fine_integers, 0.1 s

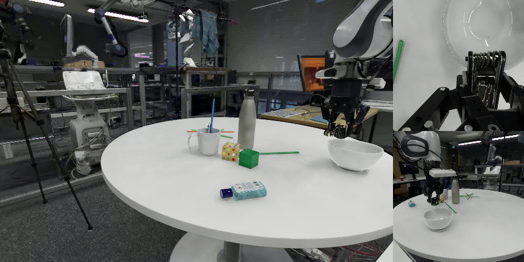R 382 -123 130, -3 3 -100, -100 8 3, 43. Camera 80 622 305, 81 -52 -26, -54 -84 1
38153,-12278,12988,21250,-23124,-651,4277

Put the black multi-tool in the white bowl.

35827,-16188,12815,21836,-22607,-96,283
